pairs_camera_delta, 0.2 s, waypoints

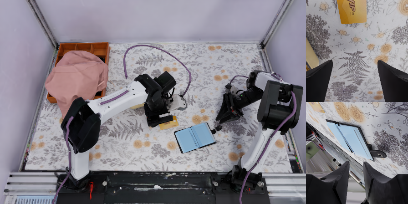R 289 72 996, -70 46 55, 71 49 50, 24. L 1 62 961, 23 45 86, 16 86 -49, 73. Camera 964, -2 -50 -87

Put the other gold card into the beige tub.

R: position x=+8 y=-3 z=-1 rotation rx=-2.9 ry=+13.7 rz=+4.8 grip=+1 | L: position x=+37 y=+2 z=+27 rotation rx=-1.5 ry=-7.7 rz=+1.6 grip=+1
